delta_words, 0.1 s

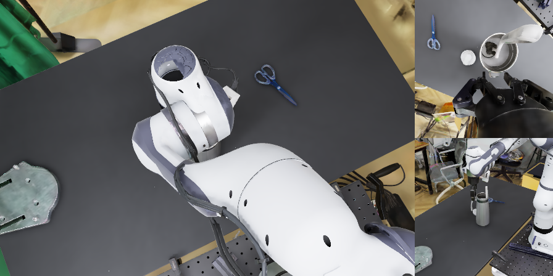R -55 945 270, 0 100 1, -55 0 -84, 53. Camera 1161, 0 97 23, 100 0 0

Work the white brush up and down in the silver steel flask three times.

R right 5 up 51 near 5 tipnear 1 cw 1 open 24
